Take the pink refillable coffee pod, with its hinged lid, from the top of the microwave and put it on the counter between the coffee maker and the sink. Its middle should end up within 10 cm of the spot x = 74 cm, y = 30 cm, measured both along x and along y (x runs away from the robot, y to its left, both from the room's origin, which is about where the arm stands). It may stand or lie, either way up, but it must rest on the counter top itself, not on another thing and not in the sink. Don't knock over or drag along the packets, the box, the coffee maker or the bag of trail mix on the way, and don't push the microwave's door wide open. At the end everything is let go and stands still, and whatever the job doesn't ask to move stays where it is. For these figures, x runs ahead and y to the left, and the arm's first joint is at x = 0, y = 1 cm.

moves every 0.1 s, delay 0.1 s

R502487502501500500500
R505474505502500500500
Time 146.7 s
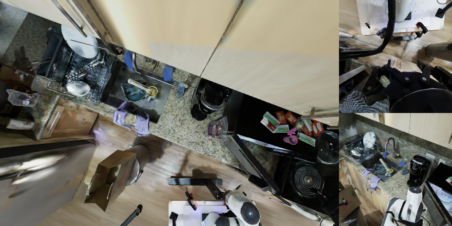C583 R577734157508598482401509505087e576632053

R511448511505500500500
R517426513507500500500
R525412516509499500500
R531407518511499500500
R536411522511499500500
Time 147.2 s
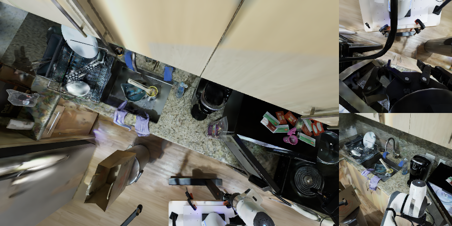C583 R580716163508599490401508507087e576633051

R540415525511498500500
R545424531512498500500
R550430536512498500500
R556441543512498500500
R561450551512498500500
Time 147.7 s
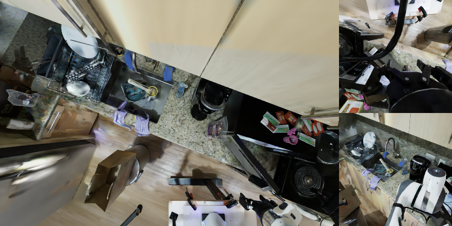C583 R594686174506599510400505508087e577633049

R567464560513498500500
R570474565513498499500
R571484568513499499500
R570489569513498500500
R568492570513498501500
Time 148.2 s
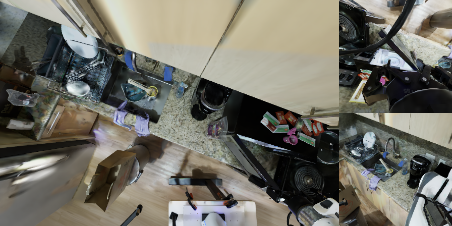C583 R620674196506595530400503508087e581630063

R569494571513498501500
R568498573512498500500
R567502574511498500500
R560506570509498499500
R554508565508498499500
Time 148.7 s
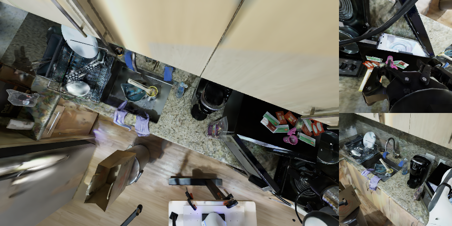C583 R641674217503590544400499508087e585629081

R543507554506498498500
R535506544504499498500
R523502530502499498500
R515498519
R509495511
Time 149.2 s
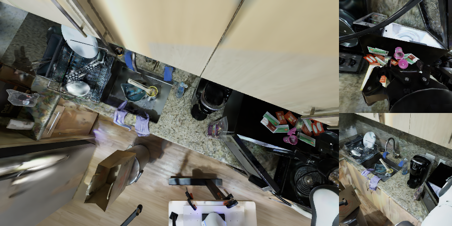C583 R654678233503587548400499508087e588632099

R506494506
R504495503
R504497502
R503499502
R502500501
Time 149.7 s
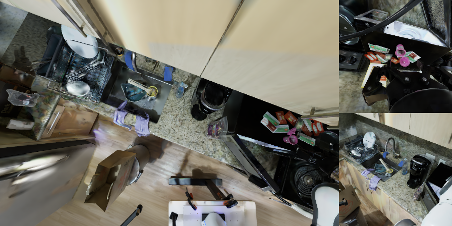C583 R655677235504587550400500508087e589632101

hold
hold
R498500499
R498500498
R499500498
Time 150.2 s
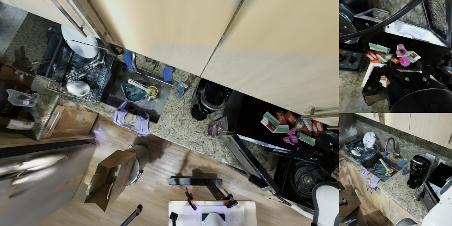C583 R656677235504587550400500507087e589633102

hold
hold
R500507500
R500514501
R500525504
R501534507
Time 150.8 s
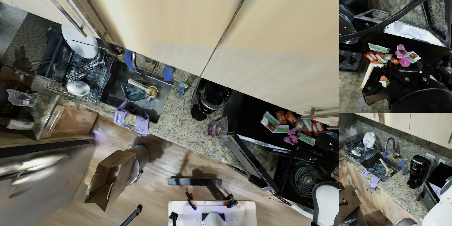C583 R656678235503587549400500507087e589633103

R502538512
R503540516
R503534516503500498500
R502528515503500498500
R501520512503500498500
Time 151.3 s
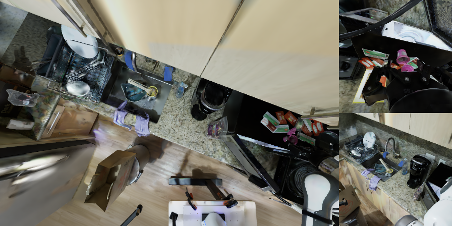C583 R656691239502588548400499506087e589634107

R500514509503501498500
R500508506503501499500
R499504504
R500502503
R500501502
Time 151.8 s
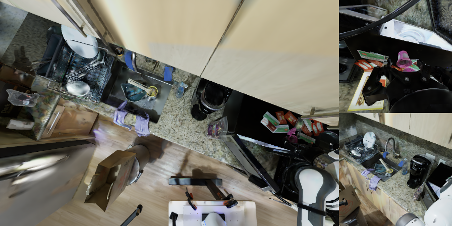C583 R656695241502588548400499506087e589635110

R500501502
R500501502
R499502501
R498502500
R498500498
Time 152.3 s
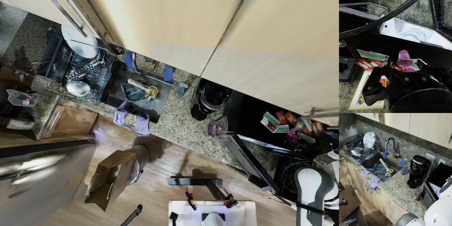C583 R657696242503587550400500507087e589635110

R498499498
R498497497
R499497497
R499498498
hold
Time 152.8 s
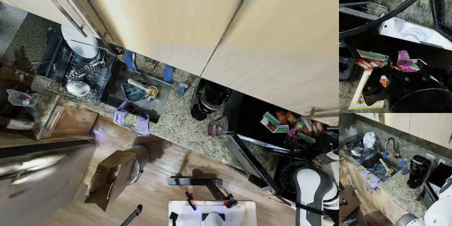C583 R657696242503586550400500507087e589635109

hold
hold
hold
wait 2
R500500500499500500460
R501500500499500500460
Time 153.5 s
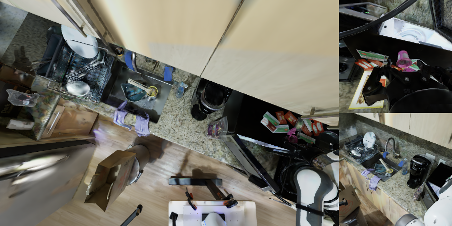C583 R656696241503586550400500507086e589635108

R501500500499500500460
R500500500499500500460
R500500500499500500460
R501500500499500500460
R500500500499500500460
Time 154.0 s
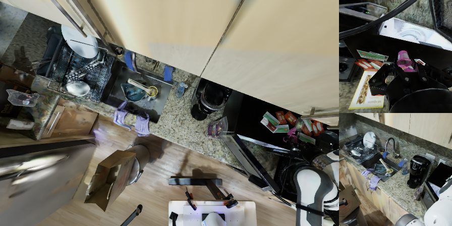C583 R656696241503586550400500507051e589635108

R500500500499500500460
R501500500499500500460
R501500500
R501500501
hold
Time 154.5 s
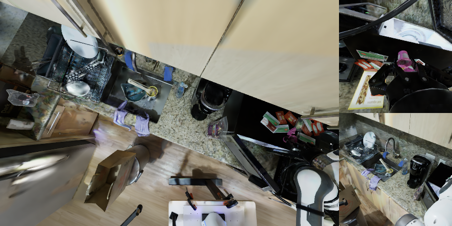C583 R656696241503587550400499507051e589635109

R502501501
R502501501
R502501501
R502500501
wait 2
R498492498
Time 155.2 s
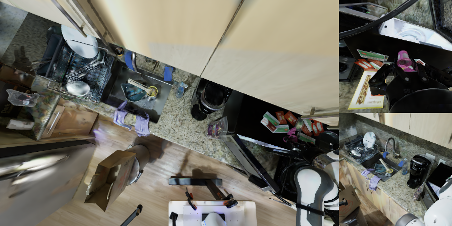C583 R656696242503587550400500507051e589635109

R497484495
R488469490
R479457485
R453454480
R429455478501499501490
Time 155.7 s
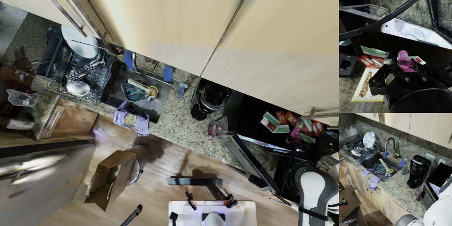C583 R655689240505587549400501507051e589634106

R409470478501497502490
R398485478501496502490
R395497476501495502490
R396503476502494502490
R398503477503493502490
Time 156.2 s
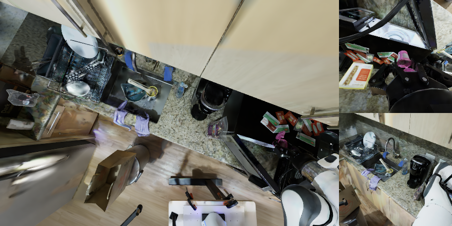C583 R624678236502588548400501503051e584630093

R401503478503493501490
R402503480503493501490
R403504482504493501490
R403509489504492501490
R405513494504492501490
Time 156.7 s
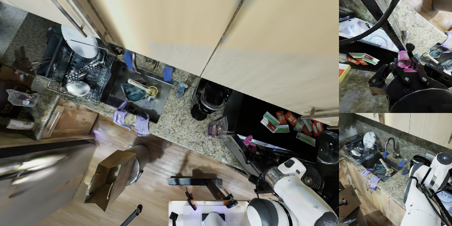C583 R587678232497588547400500492051e580628082

R408521502503492501490
R411527509503492500490
R415534518503492500490
R417540526503492501490
R421546534503492501490
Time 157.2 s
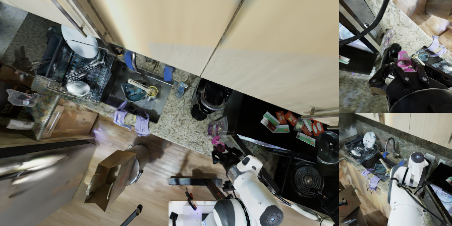C583 R550688234491588547402501480051e576629087

R424548539502492501490
R428551543502493501490
R431554546503493501490
R436560546503494501490
R440566544503494502490
